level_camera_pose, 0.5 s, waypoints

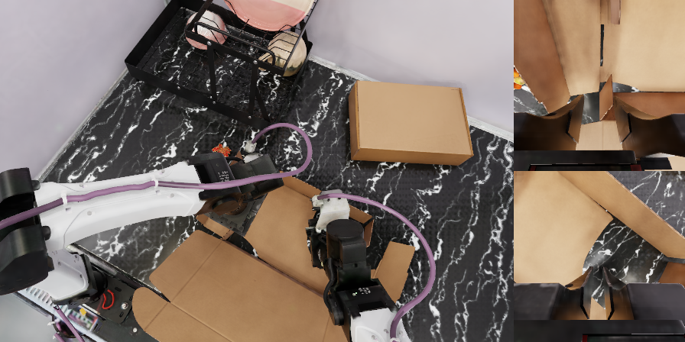R 133 730 118, -10 74 66, 99 -1 16, 15. L -60 694 149, 7 99 14, 88 1 -48, 46. Camera 750, -1 94 35, 100 1 0
R533682279490574566599499516015 L485674287507599514588501452046

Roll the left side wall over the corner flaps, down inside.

R533683278489576564599500517016 L485676287509598515589499454000
